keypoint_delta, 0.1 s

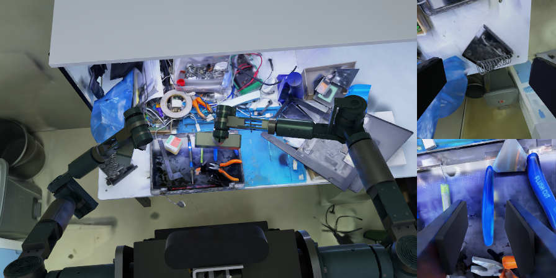R 15 1239 446, -4 97 24, 100 5 -4, 31. L -273 1109 383, -26 97 -1, -17 -5 -98, 73. Camera 1297, -1 94 35, 100 1 0

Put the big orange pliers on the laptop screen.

R501500500496499501504500501 L500500500501500504500500496
